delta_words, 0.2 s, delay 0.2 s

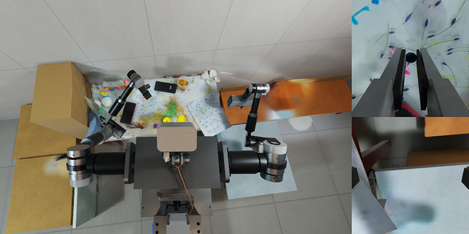R 416 1152 432, 1 100 -1, 100 -1 3, 82. L -205 1146 530, 11 99 6, 60 -2 -80, 8. Camera 1227, 0 95 30, 100 0 0

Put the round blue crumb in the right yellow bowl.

R left 1 down 2 near 1 L right 176 down 35 near 114 tipaway 4 cw 19 tipright 7 close 3
